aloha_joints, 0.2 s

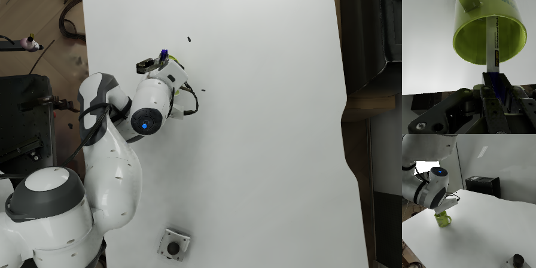R joints -20 66 37 -124 -28 190 -55, 479 336 137, 9 60 -79, -98 18 2, 15. Camera 572 21 1421, -1 7 -100, 100 -10 -1
[-0.344, 1.152, 0.639, -2.157, -0.496, 3.311, -0.965, 0.17]

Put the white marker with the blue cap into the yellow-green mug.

[-0.340, 1.212, 0.627, -2.114, -0.512, 3.331, -0.992, 0.00]
